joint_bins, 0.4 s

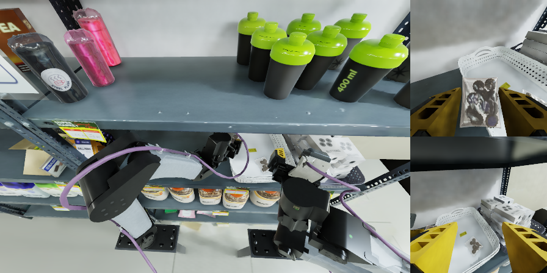R joints 60 15 24 -24 82 18, 188 -232 257, 93 -37 -4, -37 -93 -6, 69. L joints -46 97 42 34 -18 -8, 353 -68 136, 83 -44 -33, -45 -89 3, 57. Camera -56 12 625, 65 5 -76, 5 -100 -2

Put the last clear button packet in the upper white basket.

128 128 128 128 128 128 193 107 161 184 39 102 99 141
